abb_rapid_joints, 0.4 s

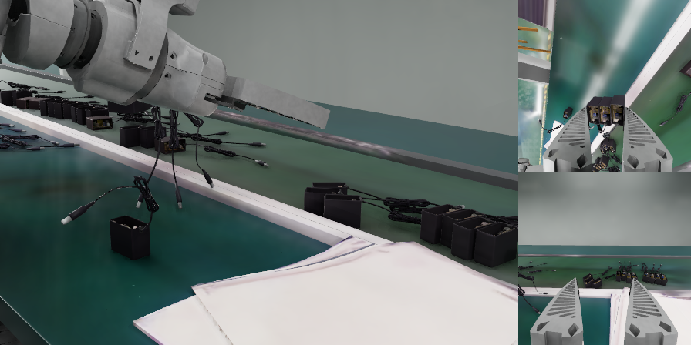R joints -128 3 8 -164 5 -17 6, 342 -248 184, 93 3 -36, 3 -100 0, 119. L joints -82 54 142 -118 92 -49 31, 380 148 159, -11 -35 -93, 88 41 -25, 82. Camera -120 -776 303, 61 74 -26, 77 -64 0
T_ROB_R: MoveAbsJ [-128.2,2.5,7.6,-164.2,5.0,-17.3,5.9], vmax, fine, tool0;
T_ROB_R: g_MoveTo 118.8;
T_ROB_L: MoveAbsJ [-82.2,54.1,142.3,-118.2,92.4,-49.2,30.8], vmax, fine, tool0;
T_ROB_L: g_MoveTo 81.5;

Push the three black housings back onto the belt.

T_ROB_L: MoveAbsJ [-81.4,50.9,135.7,-110.7,71.9,-56.8,15.6], vmax, fine, tool0;
T_ROB_L: g_MoveTo 66.4;
